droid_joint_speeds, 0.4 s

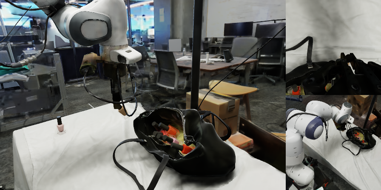R joints 17 17 -7 -116 15 136 23, 596 134 175, 4 15 -99, 41 90 15, 17. Camera 319 -477 421, 51 80 -31, 84 -55 -4

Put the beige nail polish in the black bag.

[-0.10, -0.20, -0.08, -0.33, -0.22, 0.48, -0.49, 1.00]
